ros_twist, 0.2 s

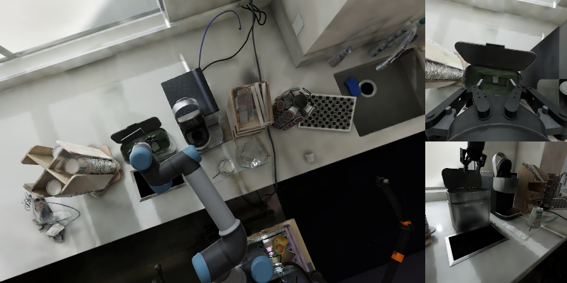R 770 306 320, 37 8 -93, 21 -98 -1, 62. Camera 534 61 1531, 11 -4 -99, -35 -93 0

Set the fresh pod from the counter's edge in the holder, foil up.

twist: {linear: {x: -0.037, y: -0.119, z: 0.033}, angular: {x: -0.04, y: 0.03, z: -0.04}}
gripper: {position: 0.062}
